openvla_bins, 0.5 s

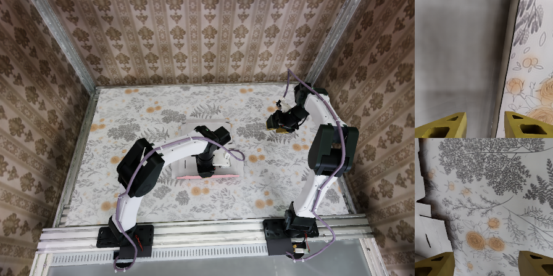R 280 -37 980, -43 41 80, 90 20 38, 43. L -9 135 954, -1 56 83, 15 82 -56, 22. Camera 935, 1 -52 -86

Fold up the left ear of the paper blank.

126 127 129 128 129 128 120 117 98 142 148 117 59 46
